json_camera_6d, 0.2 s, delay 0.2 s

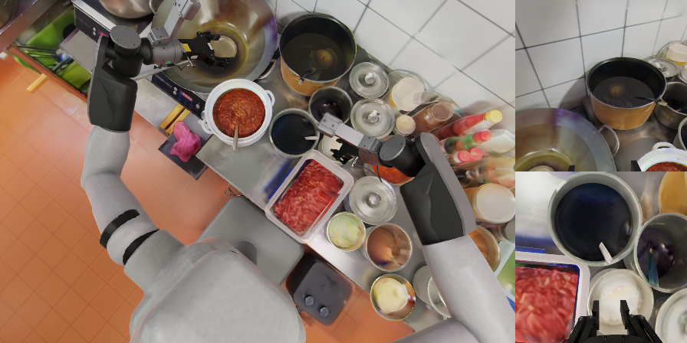R 229 -72 805, -23 -15 96, 53 -85 -1, 25. L -97 -336 770, 72 -30 63, 48 87 -13, 70. Camera 1187, 0 -16 -99
{"right": {"position": [0.229, -0.072, 0.805], "rotation": [-0.818, -0.506, -0.274, 0.528, -0.849, -0.007], "gripper": 0.025}, "left": {"position": [-0.097, -0.336, 0.770], "rotation": [0.509, -0.397, -0.764, 0.476, 0.869, -0.134], "gripper": 0.070}}

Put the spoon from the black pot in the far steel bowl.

{"right": {"position": [0.171, -0.115, 0.836], "rotation": [-0.894, -0.410, -0.181, 0.413, -0.910, 0.020], "gripper": 0.026}, "left": {"position": [-0.097, -0.336, 0.770], "rotation": [0.509, -0.397, -0.764, 0.476, 0.869, -0.134], "gripper": 0.070}}
